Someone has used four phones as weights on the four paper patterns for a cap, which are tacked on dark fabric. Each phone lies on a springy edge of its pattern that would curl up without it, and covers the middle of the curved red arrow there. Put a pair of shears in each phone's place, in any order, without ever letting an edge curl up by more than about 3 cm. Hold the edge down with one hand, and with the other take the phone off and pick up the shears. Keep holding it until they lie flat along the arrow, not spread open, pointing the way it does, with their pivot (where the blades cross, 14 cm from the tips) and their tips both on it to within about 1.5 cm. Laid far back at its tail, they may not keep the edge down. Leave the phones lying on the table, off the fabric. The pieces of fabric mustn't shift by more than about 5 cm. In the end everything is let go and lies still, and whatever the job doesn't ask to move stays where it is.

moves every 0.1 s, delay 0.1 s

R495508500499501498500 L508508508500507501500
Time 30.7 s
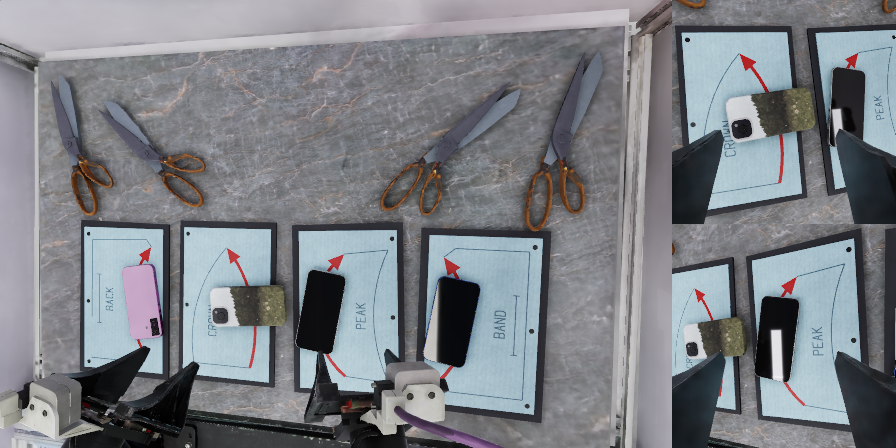C601 R479618210477563574592538496083 L415615205521558579597480489083

R489516500498501495500 L516516516501514503500
R486524501497503493500 L524523524502520504500
R485528502497504491500 L530523529503524504500
R488527505498506491500 L534517531506527502500
R489523507500507491500 L536512532508528500500
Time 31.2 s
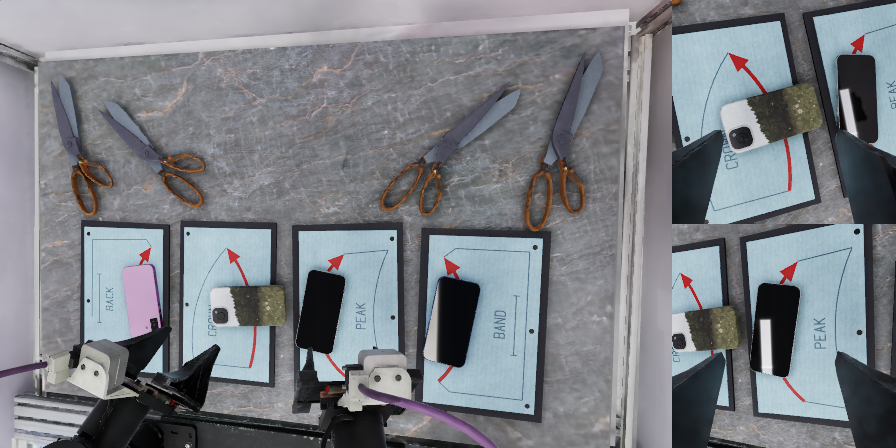C601 R474625208480568570595532496083 L419626210528564572596485476083

R489522507501508492500 L536511532509529499486
R489521507502508492500 L536511531509529499486
R488520508502508492500 L536512531509529499476
R488519508502508492500 L537511531510529499485
R488519509503508492500 L537508532511529498476
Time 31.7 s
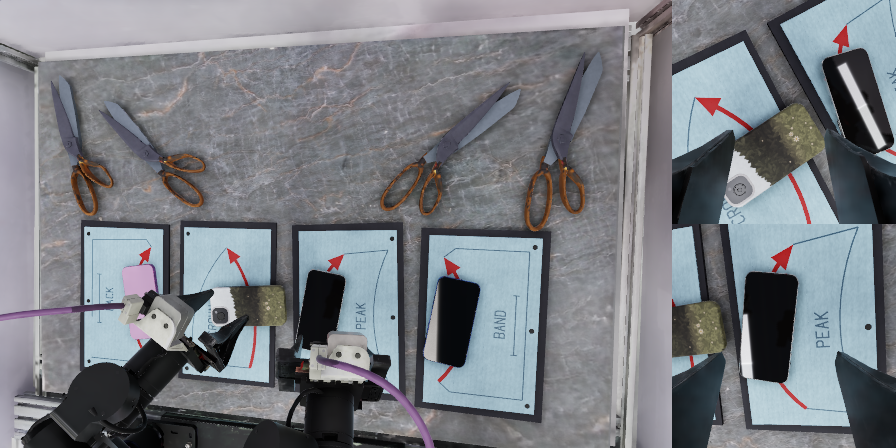C601 R468637207490574567598520492083 L429637219545565561586488450061

R486515510504508492500 L538503535512530497485
R485511511505508493500 L539497538514530495476
R484509513505507493500 L539495539514529495485
R485510512505507493500 L538498536514529494476
R486512511505507493500 L537500534513529495485
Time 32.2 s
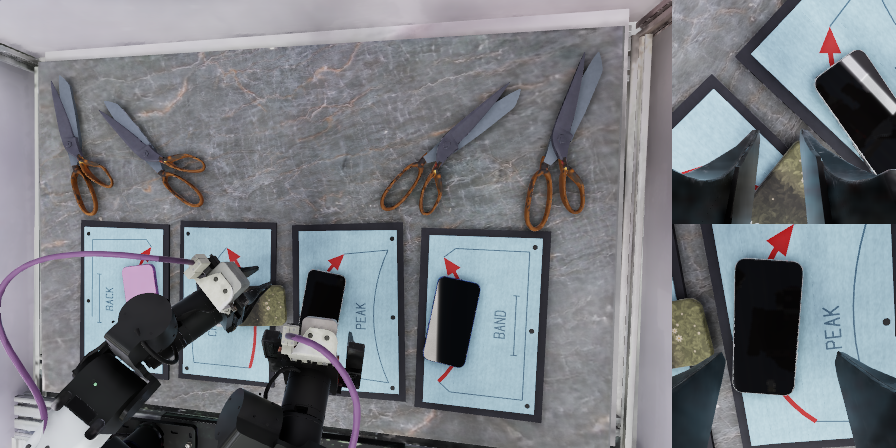C601 R462647207501576565599509489083 L437648228559565548569490428028

R492506509505506495500 L528495526512523495490
R494505509505506495500 L525495524512521494485
R496503509505506495500 L523494521511520494486
R495504510505505495500 L523495523511519494492
R497502508504504495500 L518494520509515495500
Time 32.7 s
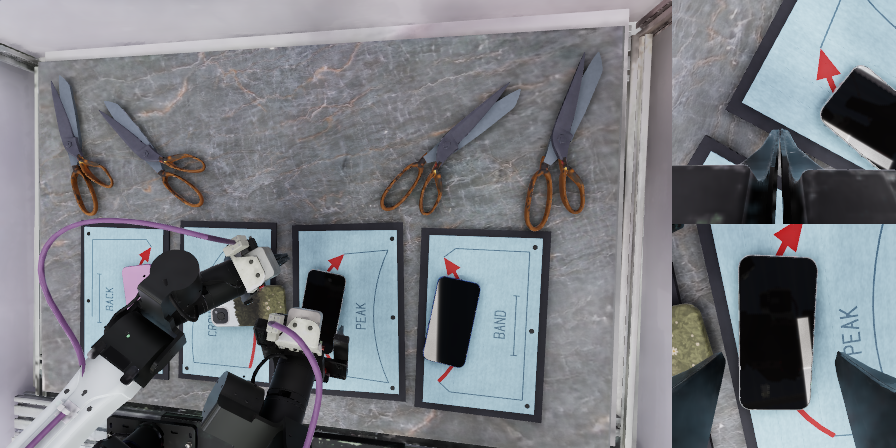C601 R458655208508576565599502485083 L446655235571562534547493412000

R501501506504504496500 L513495513508511495500
R501498508505504498500 L510493510507508495500
R501499508505503498500 L509494511507507495500
R501501507505503498500 L508497511506506495500
R502502506505503498500 L507498510505505495500
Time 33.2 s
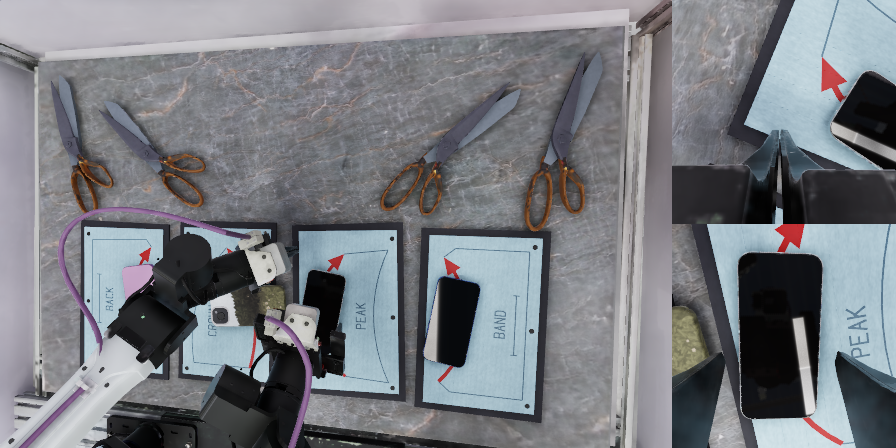C601 R457657208511576564599499484083 L449659237574560529539495408000

R503503506504503498500 L506498510505505496500
R504504505504502498500 L506497509505505496500
R506505504503502497500 L506497509505505496500
R507505503503502496500 L505495508505504496500
R507503503503502496500 L505493508505503496500
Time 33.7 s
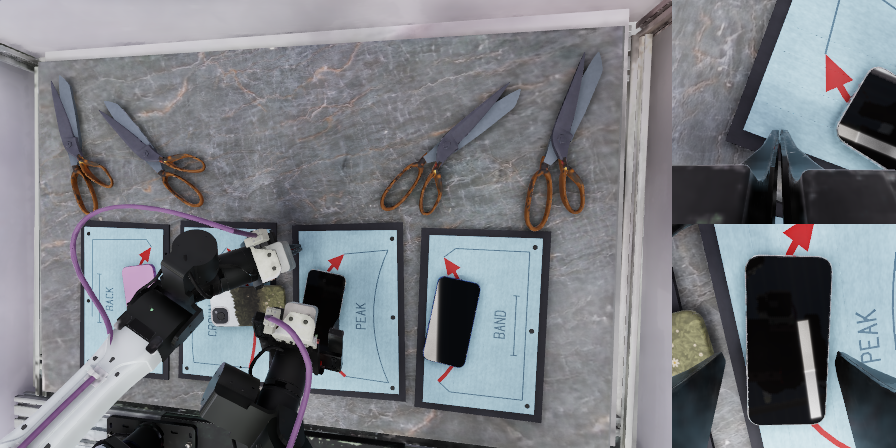C601 R456659209510575566599502484083 L449662238575560527537496407000

R507502503503502496500 L505491508505503496500
R508502503503502496500 L504491507504503496500
R508502502503502496500 L504492506503503496500
R508502502502502496500 L503492506503503496500
R505501501501502497500 L503493505503503497500
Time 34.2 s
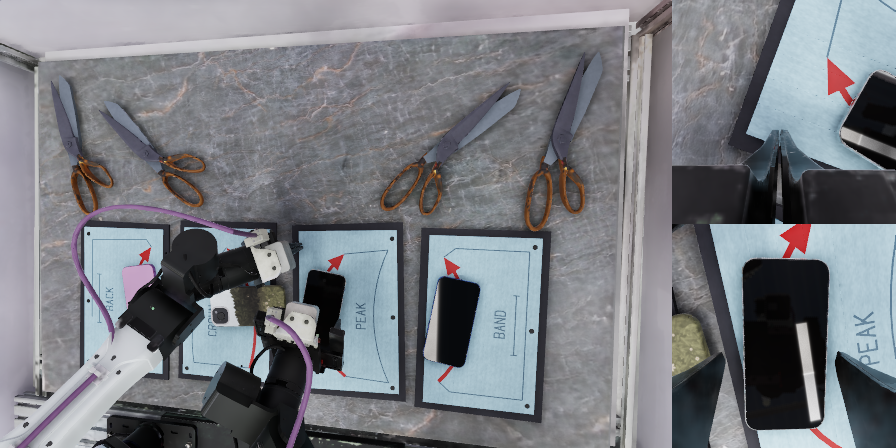C601 R457659210511574567599500483083 L450662239576559527536497407000

R502499501 L503494505502502498500
L503495503
R500498499 L503496503
R499498499 L502496502
R499498500 L501497501
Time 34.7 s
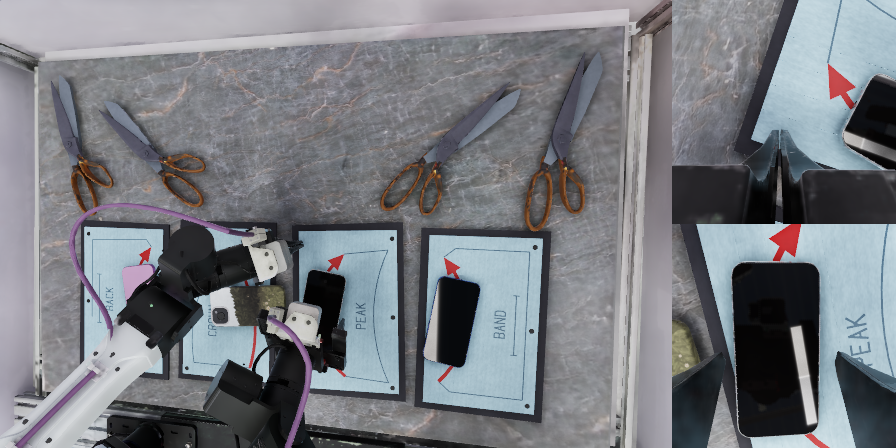C601 R458660210514573567598498481083 L450661240578556527534498406000

R498497501
R498497501
R497497501
R497497502
R497497502
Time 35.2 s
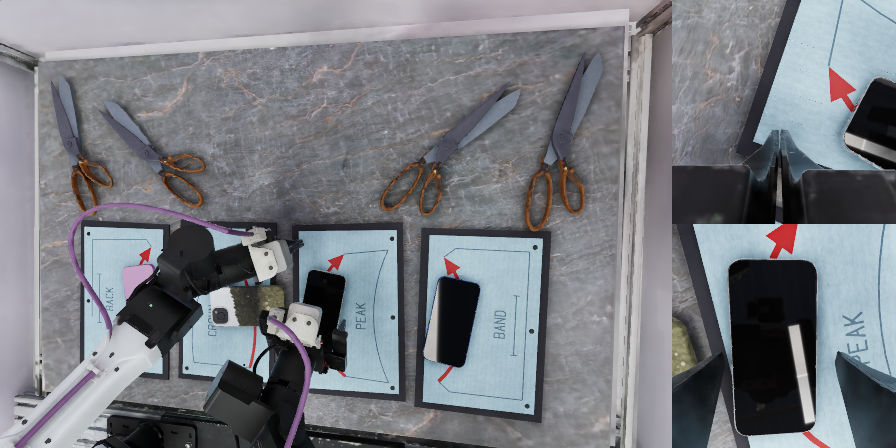C601 R458660209515573567598497481083 L451660240578556527534498406000

R498498501
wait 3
R498505501 L500505501
R497511501 L500509501
R497511501 L501510501
R497510500 L501513502
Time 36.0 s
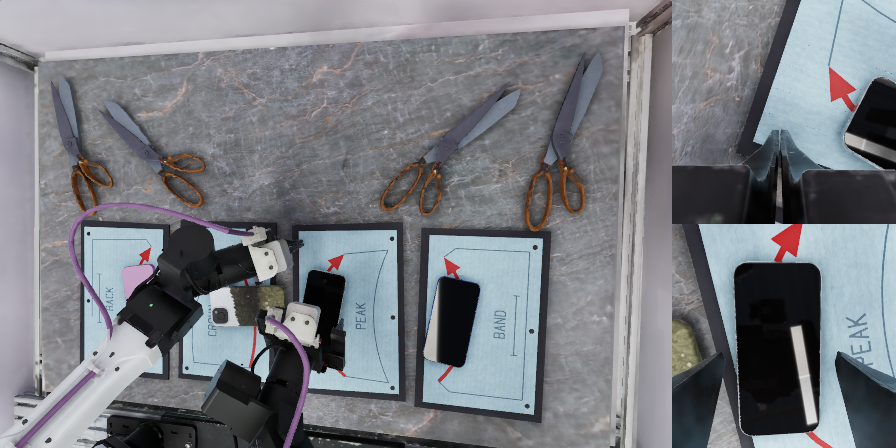C601 R457660210514573567598498481083 L451661240578556527534498406000

R499508500 L501513502
R500506499 L501512503
R500506499 L501512503
R501506499 L501513503
R501506498 L501514502
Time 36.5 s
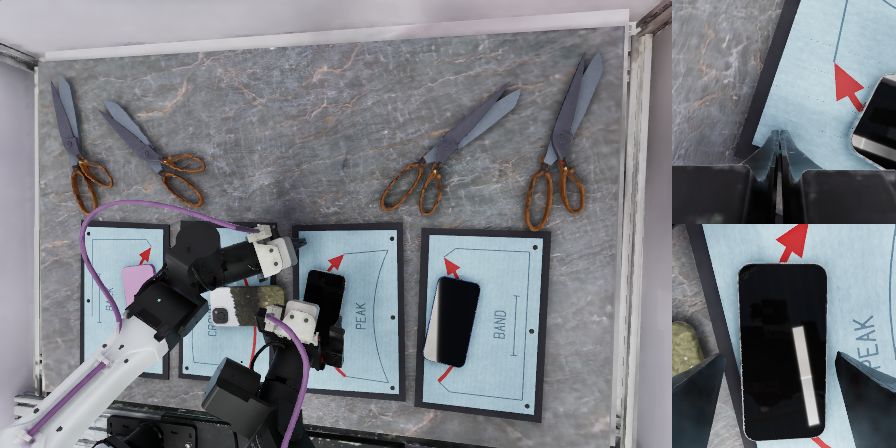C601 R457661210514573567598499481083 L451664240578557526534498406000

R502506498 L501512501
R503505497 L500509501
R503504497 L499509500
R502503498 L499509499
L499509499
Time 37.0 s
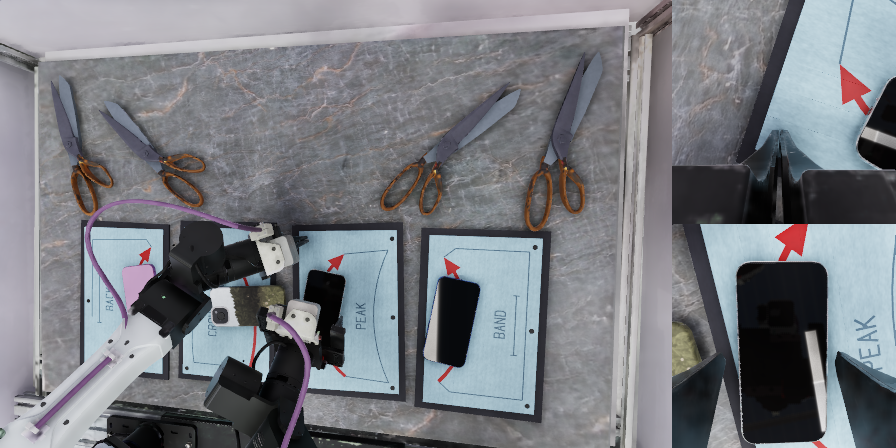C601 R457662210514573567598499481083 L451665241579556527533498406000

L499509499
L498508498
L498508497
L497508497
L497508496
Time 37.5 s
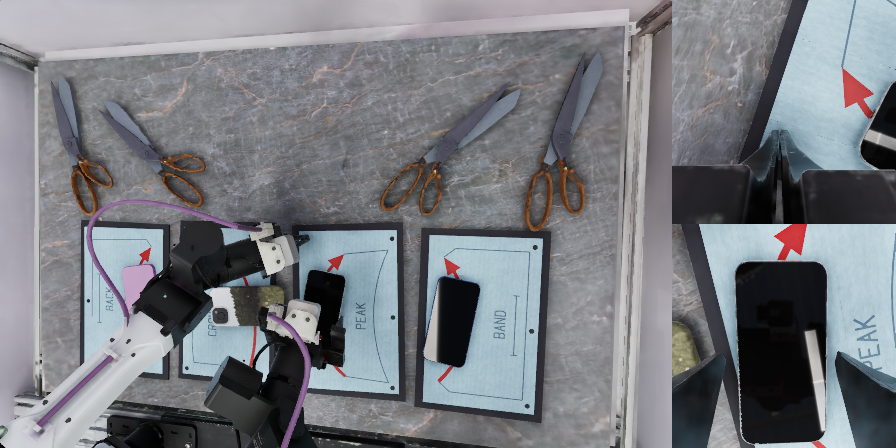C601 R457662210514573567598498481083 L452665242579555528533499406000

L497508496
R500504499 L497508496
R501507499 L497508496
R501508499 L497508496
R500508499 L497508496
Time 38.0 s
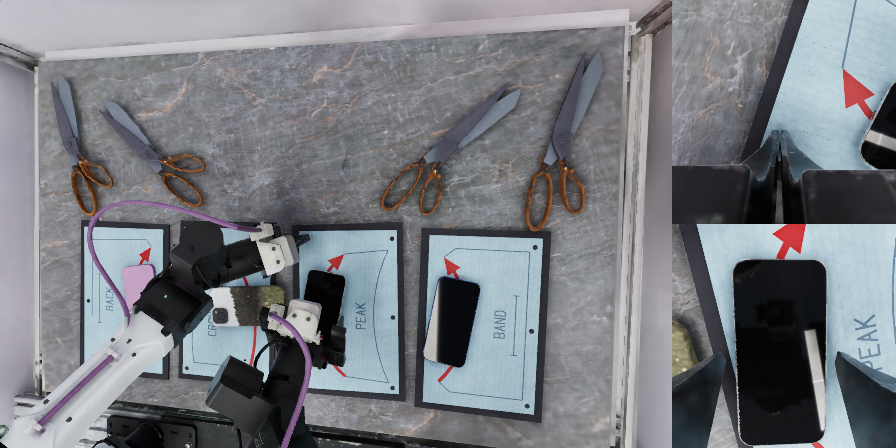C601 R457663210514573567598498481083 L452665242579554528533500406000

R498507500 L497508496
R498505501 L497508496
R498506501 L497508496
R498506501 L497508496
R499506501 L497508496
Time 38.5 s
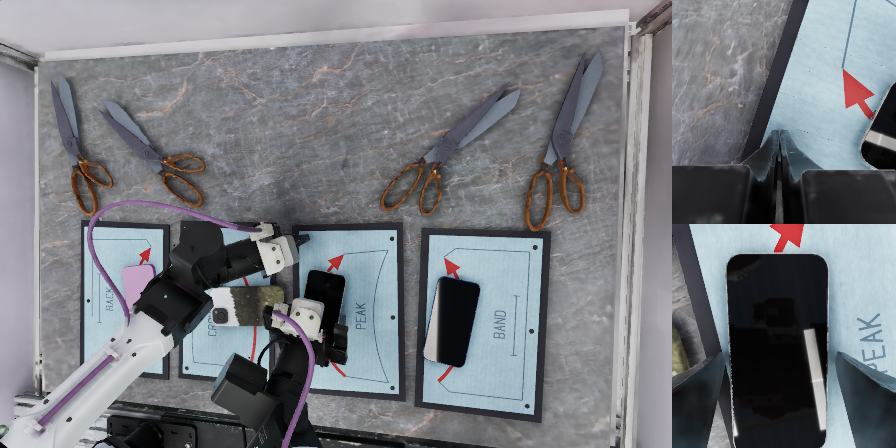C601 R457666210514573567598498481083 L452665242579554528533500406000

R499505500 L497508496
R499505500 L497508496
R499505500 L497508496
R499505500 L497508496
R499505500 L497508496
R499505500 L497508496
R499505500 L497508496
R499505500 L497508496
R499505500 L497508496
R499505500 L497508496
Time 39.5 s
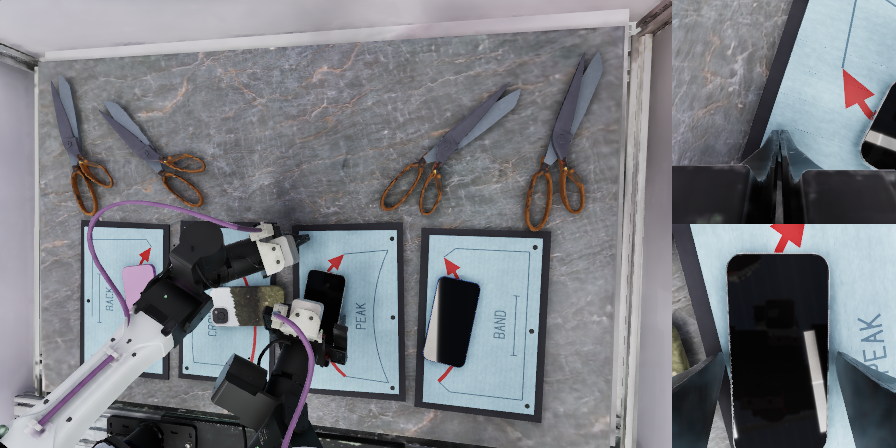C601 R457666210514572567598498481083 L452665242579554528533500406000

R498505500500500501472 L497508496
R498505500500500501473 L497508496
R499505499499500501478 L497508496
R502505499499500500485 L497508496
R502505499499500500485 L497508496
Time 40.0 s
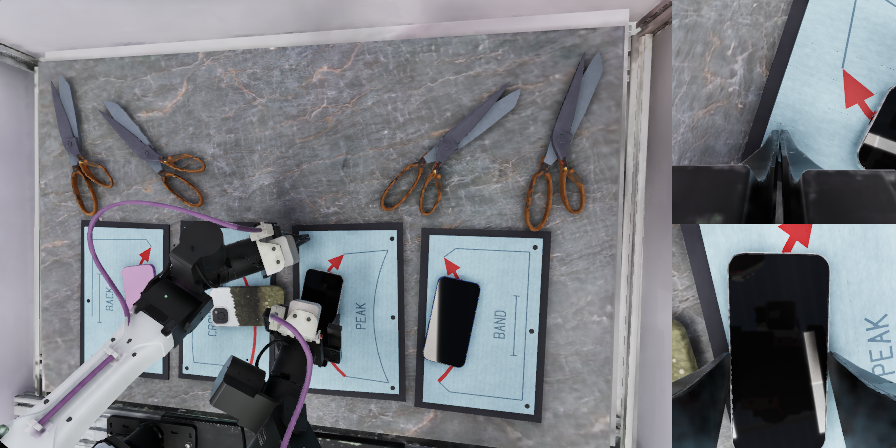C601 R456666210513572568598499482072 L452665242579554528533500406000

R502505499499500500485 L497508496
R499489500501500504490 L497507496
R497472502504500507490 L497507496
R497458503504500508490 L497508496
R497445504504500508490 L497507496
R507439511504499506490 L497507496
R515437518504499505490 L497507496
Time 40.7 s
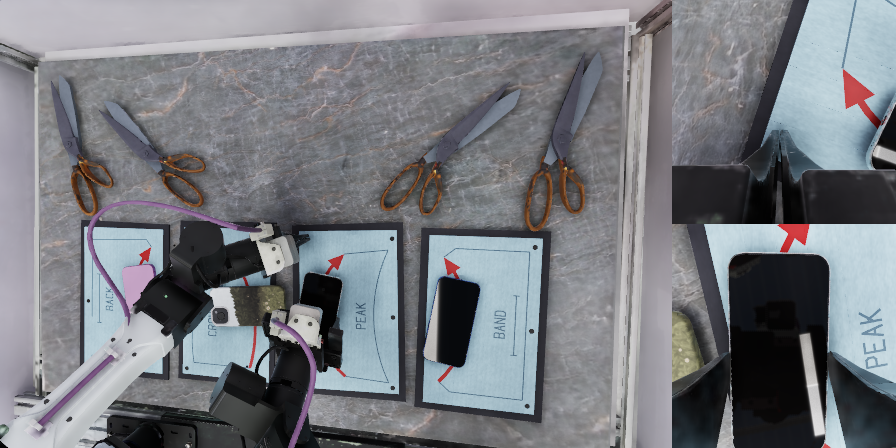C601 R456662209510573568599502483072 L452665242579554528533500406000

R526445526504499504490 L497507496
R533454529504498502490 L497507496
R534463531504496501490 L497507496
R534471531504494500490 L497508496
R533478532504493500490 L496508496
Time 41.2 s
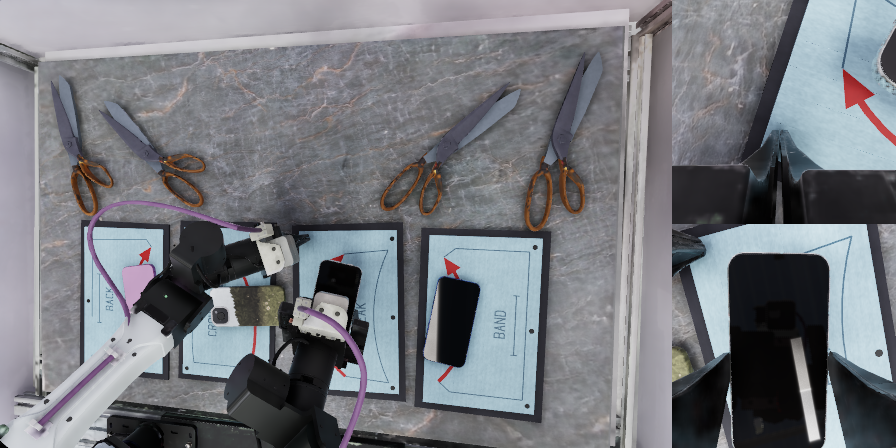C601 R468651217510573567598505480072 L452665242579554528533500406000

R531481534504493500490 L497507496
R526480538505493501490 L497507496
R522478542506492501490 L497508496
R518479546506492501490 L497508496
R515480550506491500490 L497508496
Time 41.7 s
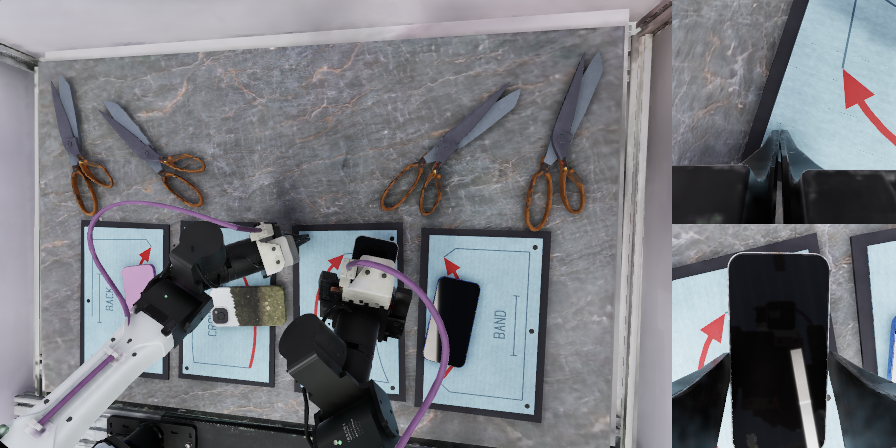C601 R482652227510575565598503482072 L452665242579554528533500406000

R508480556506492500490 L497507496
R502476561508491501490 L497507496
R496473564509492502490 L497507496
R493472564510492502490 L497508496
R489473563509493501490 L497508496
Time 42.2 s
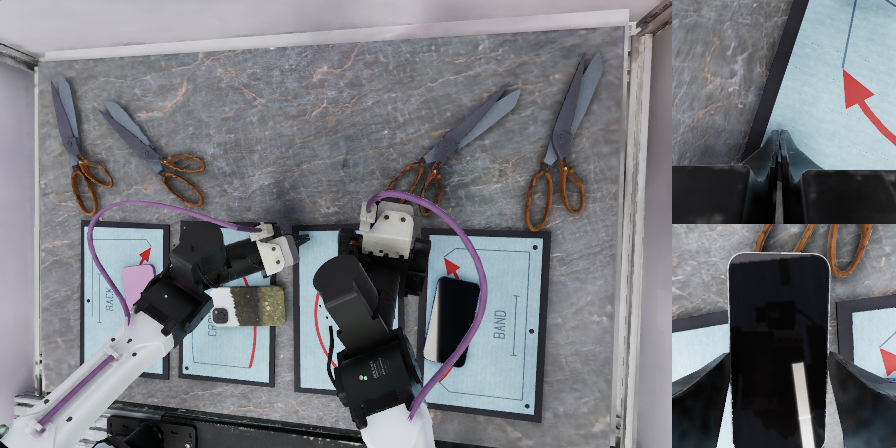C601 R487655242508578562599500487072 L452665242579554528533500406000

R486473562509493501490 L497507496
R482473560508494500490 L497507496
R481474556507494500490 L497508496
R479476552506495500490 L497508496
R478477549506496499490 L497507496
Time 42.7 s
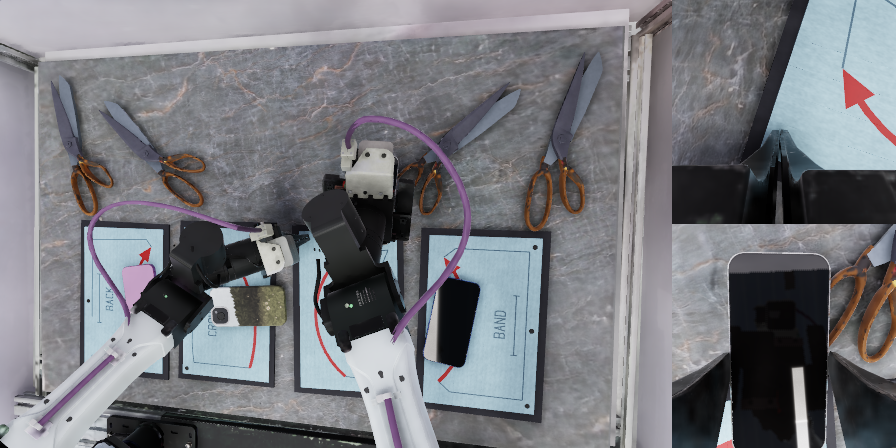C601 R481655262504576565600501492072 L452665242579554528533500406000

R476479546505496499490 L497508496
R473481544505496499490 L497508496
R472485541505496499490 L497508496
R471489536505496498490 L497508496
R479486525505496498490 L497508496
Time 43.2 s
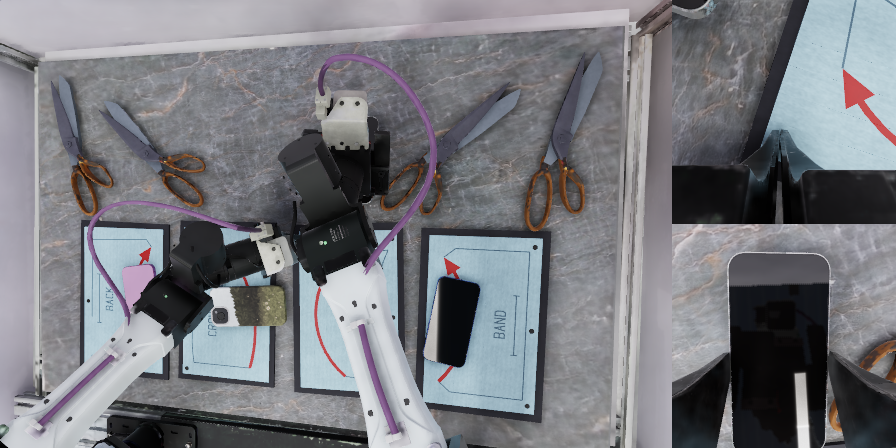C601 R473658277503576565600501494072 L452665242579554528533500406000

R488490517505497498490 L497507496
R496491511505498498490 L496507496
R497489514507498499490 L497508496
R497489515507498500490 L497507496
R497488516508498500490 L497507496
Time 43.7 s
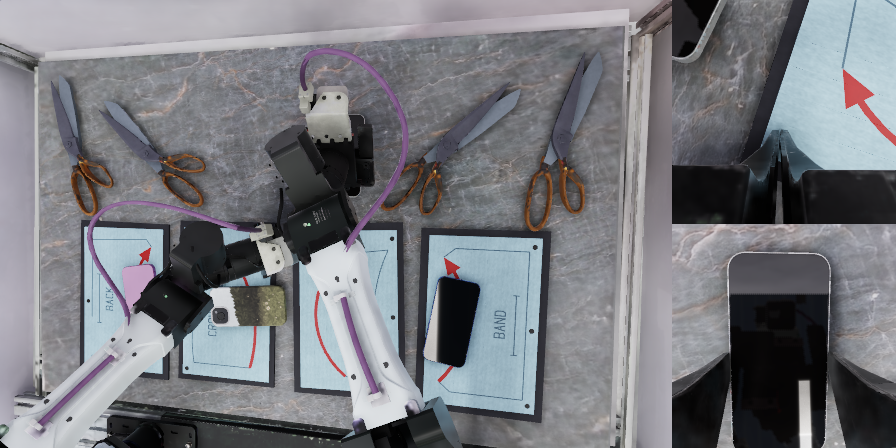C601 R467666280502578563600499497072 L452665242579554528533500406000

R497488514508499500490 L497507496
R498490512507499500490 L497507496
R499492510506499499490 L497507496
R500493509505499499490 L497508496
R500494507504499499490 L496508496498499502500
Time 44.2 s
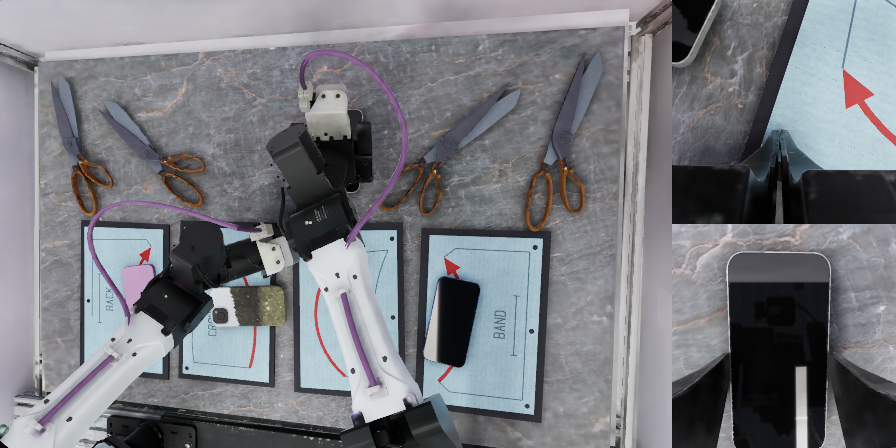C601 R466667282501576565600500498072 L452665242579554528533500406000

R501496506504499499490 L497508496
R501497506503499499490 L497508496498499502500
R501498505503499498490 L497507496498499502500
R501499504502499498490 L496508496498499503500
R501499504502499498490 L496508496498499503500
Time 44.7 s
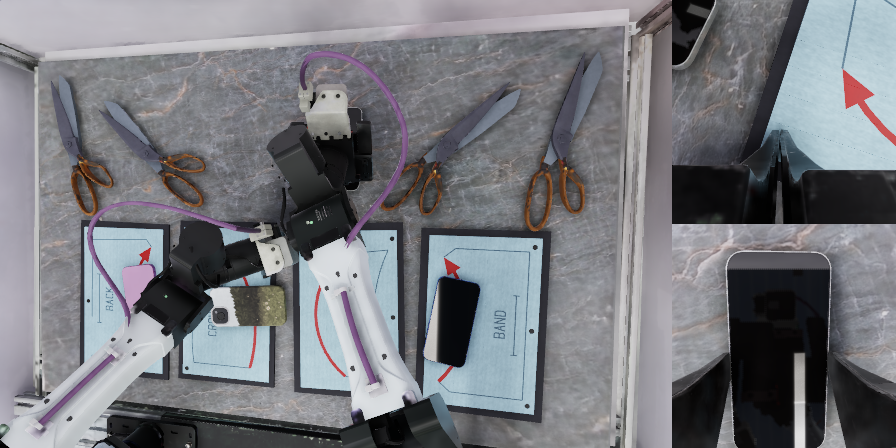C601 R466667283501575566600501497072 L452665242580553528533500406000

R501498504 L496508496497499503500
R501499503 L497507496497499503500
R501498503 L497507496497499503500
R501499503 L496508496497499503500
R502499502 L496508496497499503500
R502499502 L496508496497499503500
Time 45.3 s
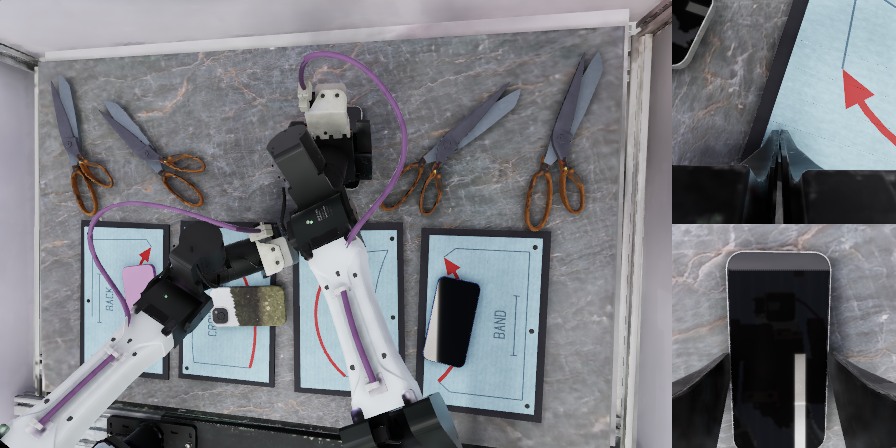C601 R466667283501574567600500498072 L452665242580553528533500406000

R502499501 L497507496497499503500
L496507496497499503500
L496508496497499503500
L497508496497499503500
L497508496497499503500
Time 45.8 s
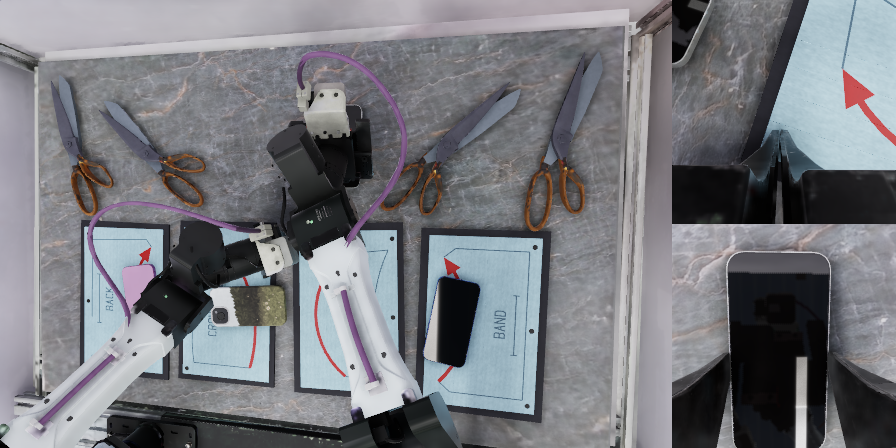C601 R466667284501574568600499499072 L452665242580553528533500406000

R500499500500500500514 L496508496497499503500
R500499500500500500512 L496508496497499503500
R500499500500500500511 L497507496497499503500
L496508496497499503500
L496508496497499503500
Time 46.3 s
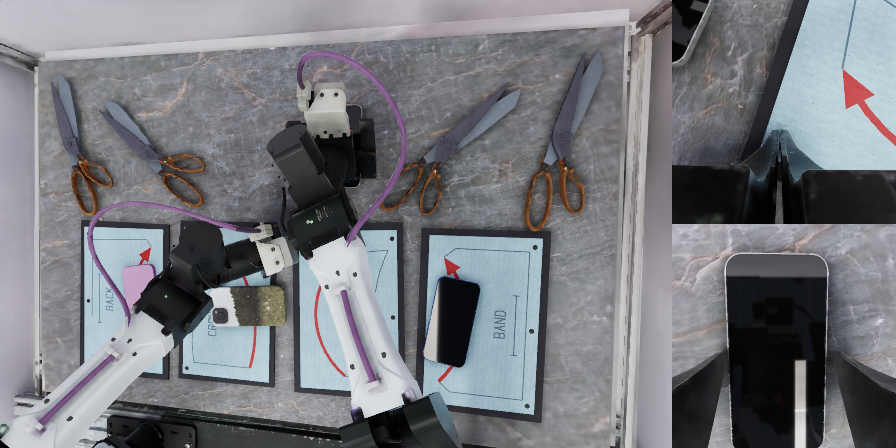C601 R467667284502573568600499498082 L452665242580553528533500406000

L496508496497499503500
L496508496497499503500
R498485500502500502500 L497508496497499503500
R498472501504500503500 L497508496497499503500
R497458503507500504500 L496508496497499503500
R497445504509500505500 L497507496497499503500
R497432505511500506500 L496508496497499503500
R496420506514500507500 L496508496497499503500
R496429505512500507500 L496508496497499503500
R511443502510507505500 L497508496497499503500
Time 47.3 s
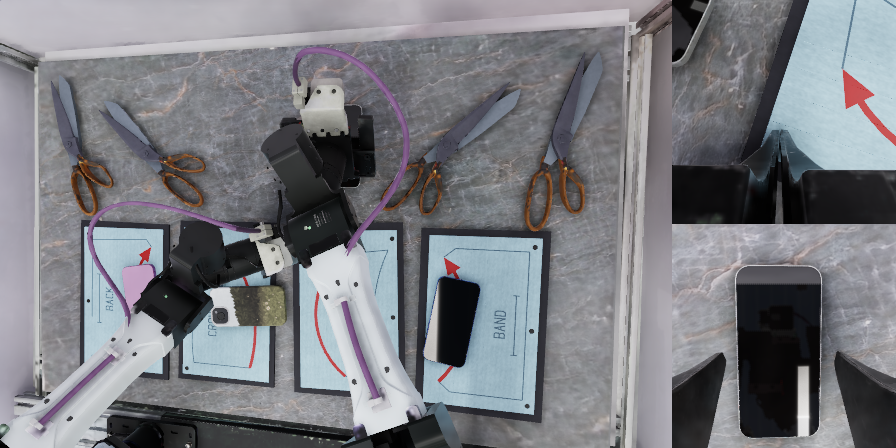C601 R466659285501570571600501498082 L452665242580553528533500406000

R526460499507514503500 L497508496497499503500
R539473496505521501500 L496508496497499503500
R548477497505526501500 L496508496497499503500
R554475498505529502500 L496508496497499503500
R555473498506531502500 L496508496497499503500
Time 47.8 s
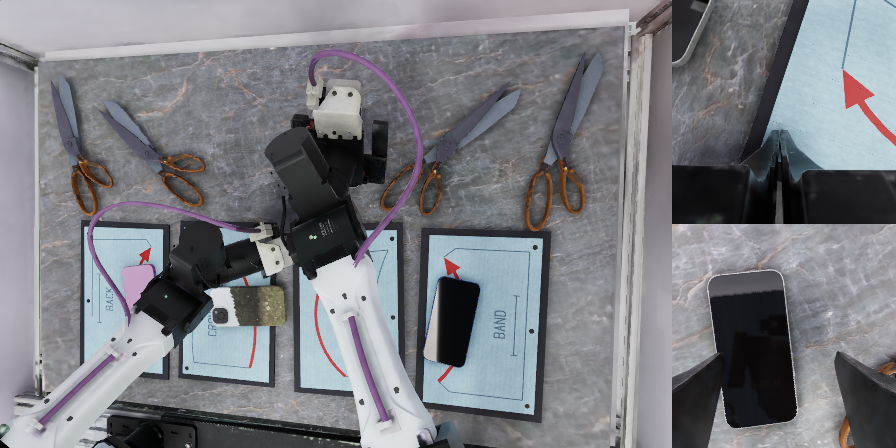C601 R474656283512569572599499484082 L452665242580553528533500406000

R554472497506531502500 L496507496497499503500
R554473495506531502500 L497507496497499503500
R553474494506531501500 L496508496497499503500
R553475494506531501500 L496508496497499503500
R540474497507524501500 L496508496497499503500
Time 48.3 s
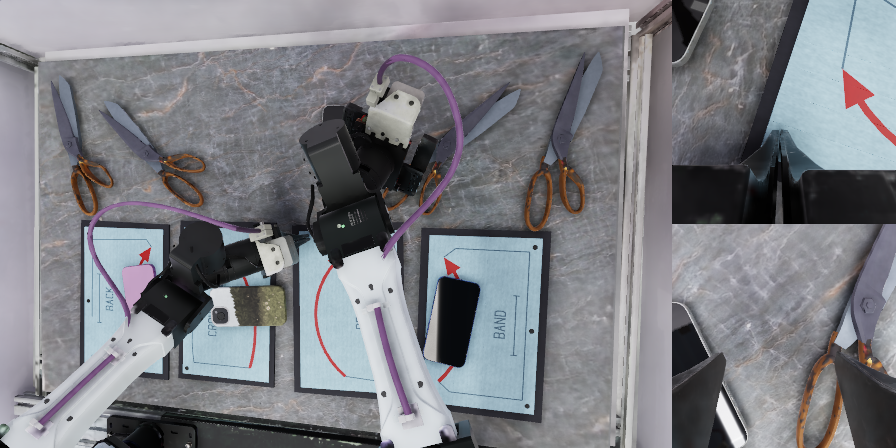C601 R492657281536569563589496454082 L452665242580553528533500406000

R535474499507522501490 L497508496497499503500
R531477500507520501490 L496508496497499503500
R529480500506519501492 L496508496497499503500
R527484501505516500500 L496508496497499503500
R523493500503514500489 L497508496497499503500
